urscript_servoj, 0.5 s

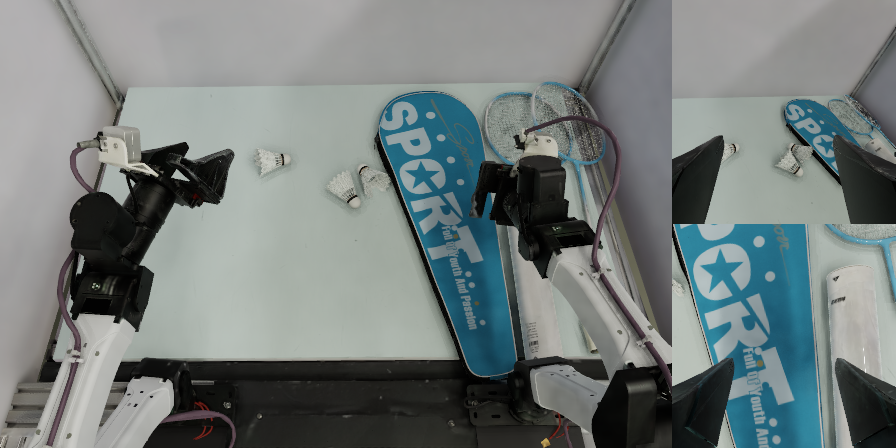R joints 7 63 44 -16 7 12, 330 -273 164, 83 -1 -56, -8 -99 -10, 82. L joints -5 42 41 9 16 -21, 296 218 353, 92 -37 15, -40 -86 31, 86. Camera -183 3 947, 51 2 -86, 0 -100 -2
servoj([0.1279, 1.1025, 0.7645, -0.2723, 0.1156, 0.2009]) # right
rq_move(13) # right
servoj([-0.0899, 0.7321, 0.7134, 0.1635, 0.2870, -0.3613]) # left
rq_move(0) # left

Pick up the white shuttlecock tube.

servoj([-0.0981, 1.2802, 0.8008, -0.2812, -0.0481, -0.0080]) # right
rq_move(31) # right
